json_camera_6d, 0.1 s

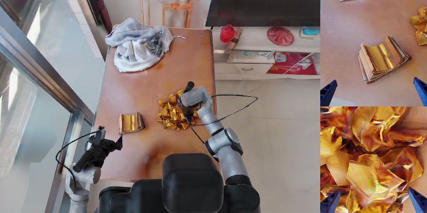R 141 45 1265, -4 31 95, 37 89 -27, 91. L -255 146 1075, 23 -50 84, 97 21 -14, 103. Camera 1258, -2 -39 -92
{"right": {"position": [0.141, 0.045, 1.265], "rotation": [0.930, -0.336, 0.149, 0.365, 0.890, -0.272], "gripper": 0.091}, "left": {"position": [-0.255, 0.146, 1.075], "rotation": [0.105, -0.843, -0.528, 0.969, 0.207, -0.137], "gripper": 0.103}}

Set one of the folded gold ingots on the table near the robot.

{"right": {"position": [0.139, 0.048, 1.272], "rotation": [0.929, -0.337, 0.152, 0.368, 0.889, -0.274], "gripper": 0.090}, "left": {"position": [-0.255, 0.146, 1.075], "rotation": [0.105, -0.843, -0.528, 0.969, 0.207, -0.137], "gripper": 0.103}}
